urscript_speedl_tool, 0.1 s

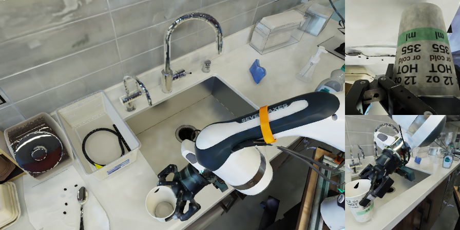R -31 652 190, -68 64 -36, 47 1 -88, 80. Camera 931, 0 78 62, 100 0 0

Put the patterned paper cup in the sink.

speedl(in_tool([0.008, -0.028, -0.006, 0.00, 0.00, 0.00]), a=5)
rq_move(24)
